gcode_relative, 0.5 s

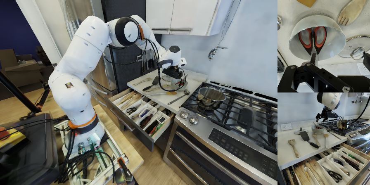R 825 -12 156, 55 17 -82, -10 99 13, 83. Camera 16 -440 567, 52 63 -58, 76 -64 -2

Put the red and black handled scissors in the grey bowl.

G91 G1 X-0.1 Y0.3 Z1.5 A0.0 B-0.1 C0.0 S83.0
